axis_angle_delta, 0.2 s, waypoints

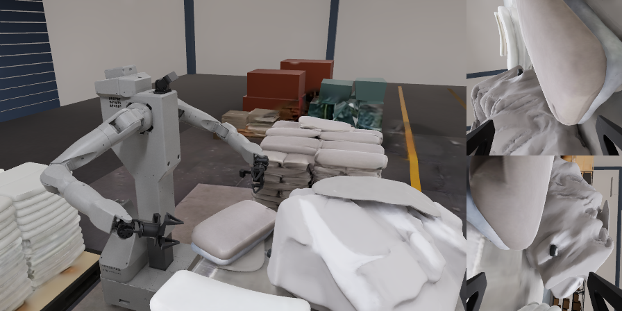R 454 -577 170, 82 52 -25, 23 10 97, 89. L 633 -39 169, 7 -95 -31, -2 31 -95, 89. Head 14 56. Camera 1053 -1682 955, -30 89 -34, 95 31 0

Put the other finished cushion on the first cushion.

right gripper: 9.0
left position: 0.5 0.0 0.7; rotation: -0.56 -0.11 0.82 1.9; gripper: 9.0
